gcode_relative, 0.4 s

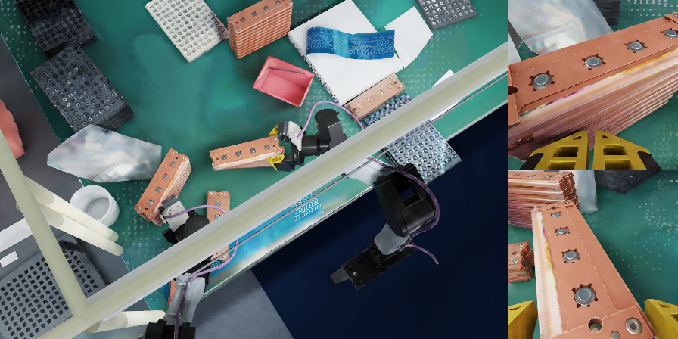R 405 -205 117, 57 75 -34, 78 -62 -7, 70. L 407 117 105, 90 6 -43, 6 -100 -1, 0. Camera 58 72 1349, 25 -16 -96, -53 -85 0

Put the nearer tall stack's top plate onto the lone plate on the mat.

T1 G91 G1 X-4.0 Y-10.1 Z-38.0 A0.2 B0.4 C-1.7 S41.7
T2 G91 G1 X0.0 Y0.3 Z-0.4 A0.1 B0.0 C0.0 S0.0
